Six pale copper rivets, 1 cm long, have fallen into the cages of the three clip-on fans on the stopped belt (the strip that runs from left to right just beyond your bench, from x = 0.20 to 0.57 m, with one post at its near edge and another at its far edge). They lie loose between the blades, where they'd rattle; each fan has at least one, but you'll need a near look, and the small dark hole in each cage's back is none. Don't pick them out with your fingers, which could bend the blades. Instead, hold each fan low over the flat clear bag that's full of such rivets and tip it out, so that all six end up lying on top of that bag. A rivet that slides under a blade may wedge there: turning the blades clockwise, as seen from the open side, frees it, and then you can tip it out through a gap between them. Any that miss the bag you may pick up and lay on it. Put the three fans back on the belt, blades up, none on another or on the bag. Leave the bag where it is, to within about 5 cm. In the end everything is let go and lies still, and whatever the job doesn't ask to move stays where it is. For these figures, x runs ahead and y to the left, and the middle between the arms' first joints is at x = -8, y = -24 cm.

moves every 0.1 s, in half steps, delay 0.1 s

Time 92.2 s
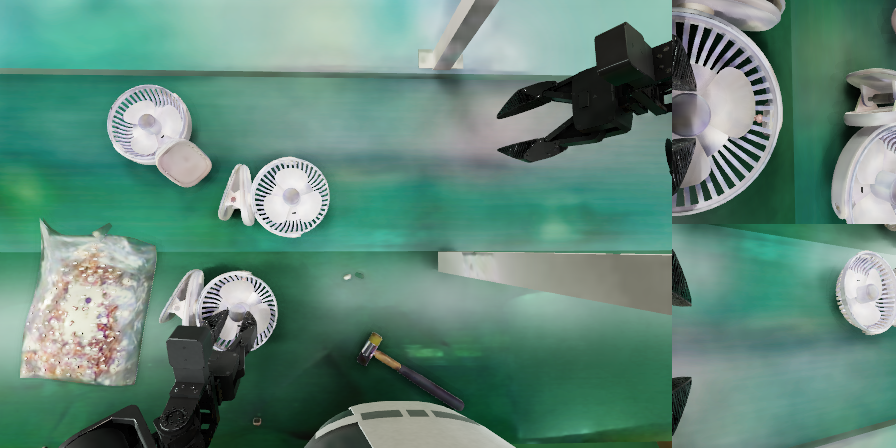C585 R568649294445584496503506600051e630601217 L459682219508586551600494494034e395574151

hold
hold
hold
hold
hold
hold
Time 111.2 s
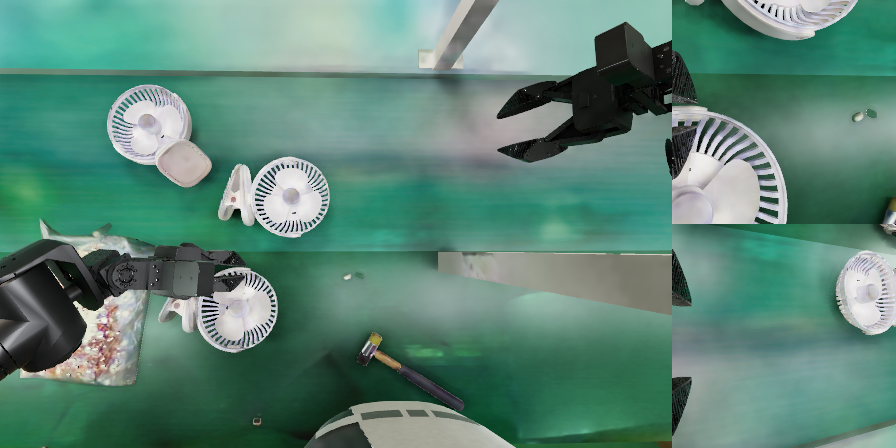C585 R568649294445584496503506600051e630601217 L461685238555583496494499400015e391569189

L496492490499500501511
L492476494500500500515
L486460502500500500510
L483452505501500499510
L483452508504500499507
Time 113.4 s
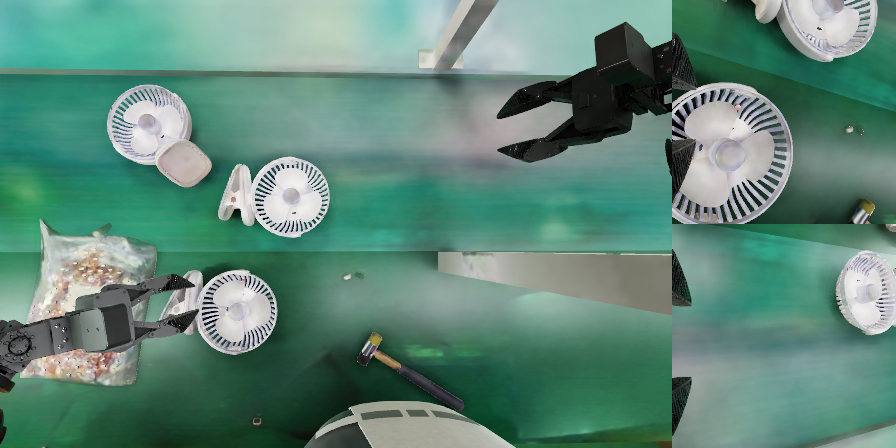C585 R568649294445584496503506600051e630601217 L442665226557581514525499403036e395560150

L479490481500480497500
L478492482500480497500
L486496488500488497500
L488500487502482496500
L481504485502472496500
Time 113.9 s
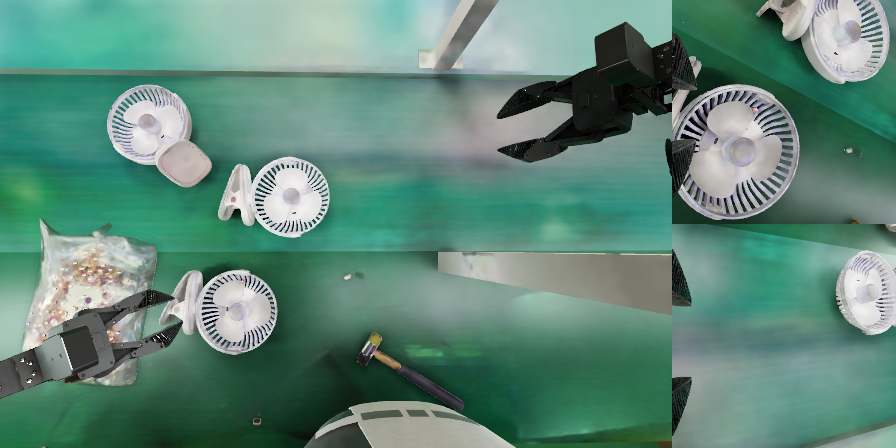C585 R568649294445584496503506600051e630601217 L438663223556579524540500408036e400557139

L479506481500472497500
L482506481500474497500
L481508482500472494500
L482508481500474494500
L481506485500474497500
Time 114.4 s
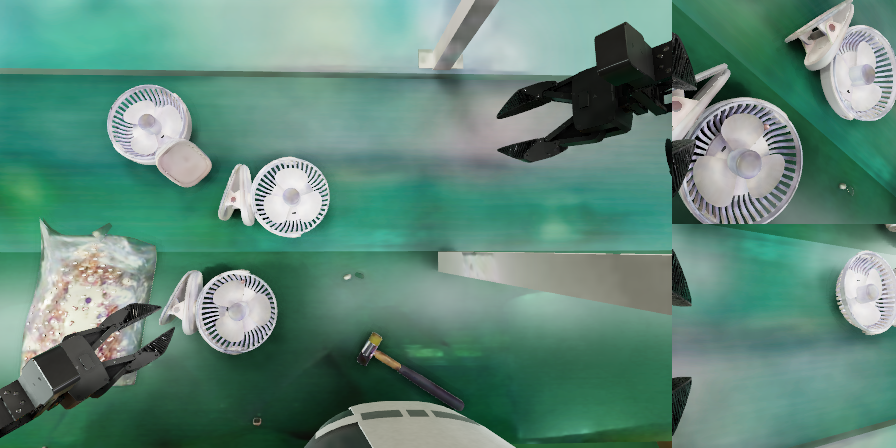C585 R568649294445584496503506600051e630601217 L433664219551577538561498420036e406556130

L482506487500476497500
L486506485500478497500
L488504487500482497500
L488504490500482497500
L489504491500484497500
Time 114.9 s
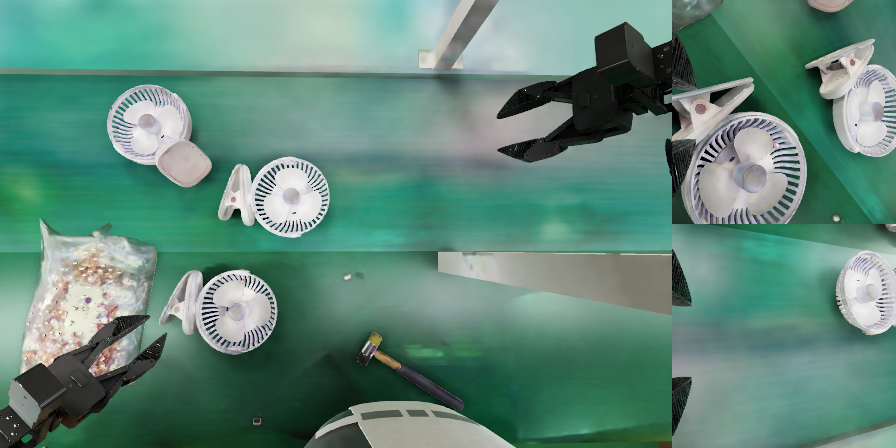C585 R568649294445584496503506600051e630601217 L429665216545576547574497433036e411555125

L489504491500484497500
L489504491500486497500
L489504491501488499500
L489504494501488499500
L492504494500490500500
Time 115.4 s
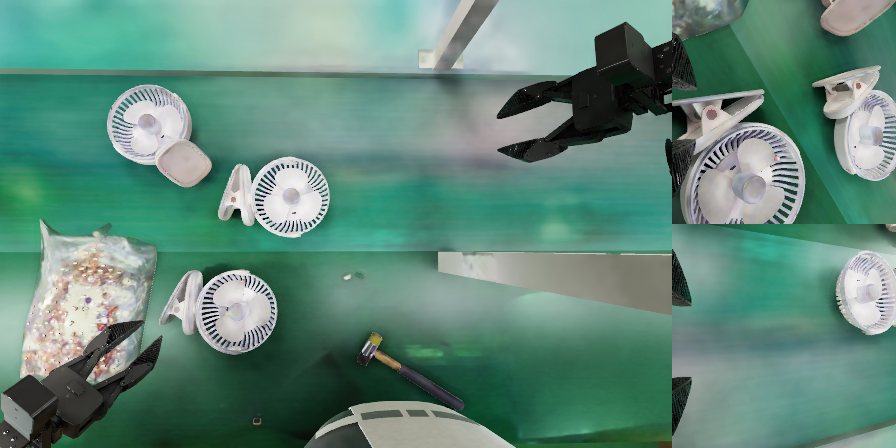C585 R568649294445584496503506600051e630601217 L427666214541574552581496442036e415555122

L493502496500492500500
L495502494499492499500
L495502494500492497500
L495504494500492497500
L492504494500490500500
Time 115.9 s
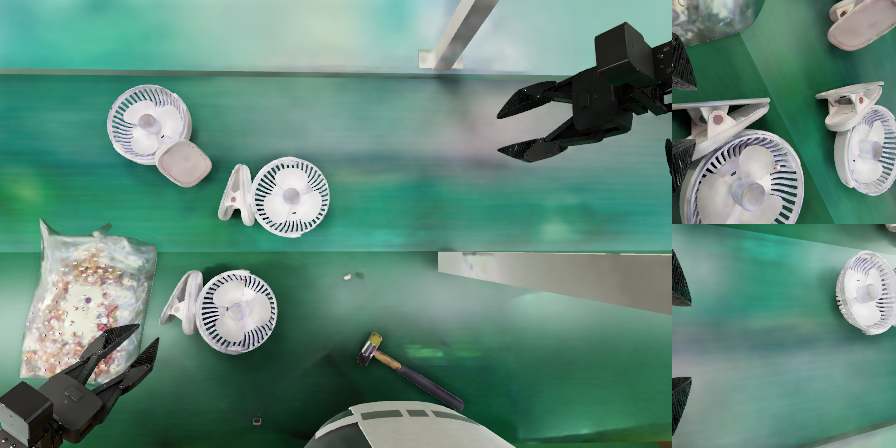C585 R568649294445584496503506600051e630601217 L425666213539574555585495447036e417555120

L492504494500490500500
L495502494500492497500
L495502494500492497500
L492502494500492500500
L493504496500490500500
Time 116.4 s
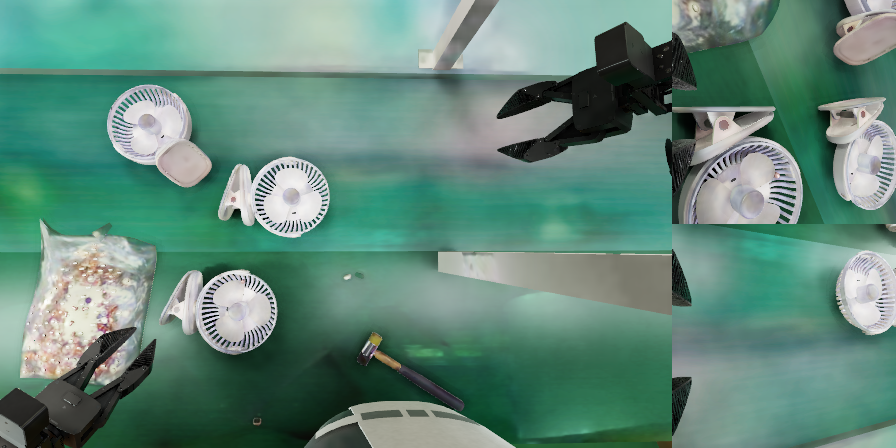C585 R568649294445584496503506600051e630601217 L423667212535574558588495453036e419555118

L496502496500492500500
hold
hold
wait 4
L501512504
L504524507
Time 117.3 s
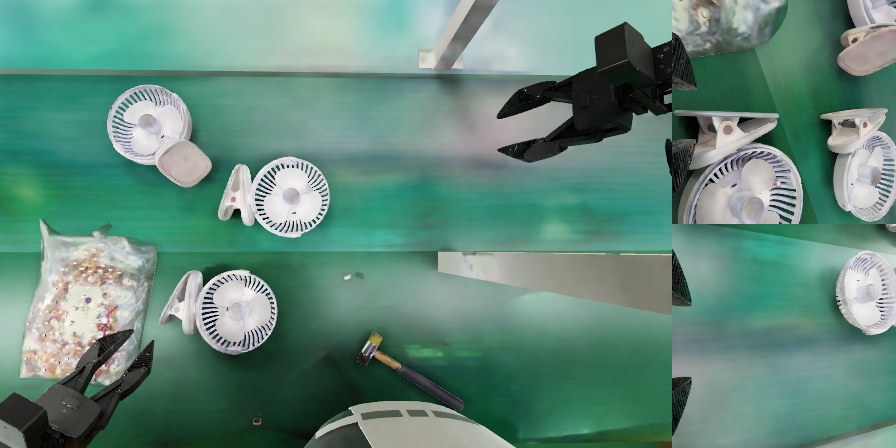C585 R568649294445584496503506600051e630601217 L423667212533574559590495457036e419556118

L504530510
L504530510
L504530510
L505530509500502500500
L504528510
